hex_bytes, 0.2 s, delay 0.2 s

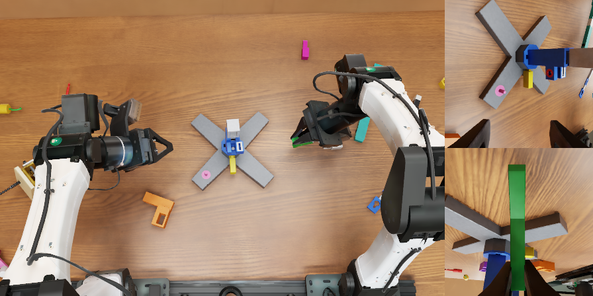R 175 811 313, -56 82 -10, 24 5 -97, 10. L -127 736 260, 64 71 29, 74 -67 1, 46. Camera 913, 0 94 34, 100 0 0

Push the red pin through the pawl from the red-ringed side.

76E8217D48148AD714FFF8A56C079A8AF87E86F856
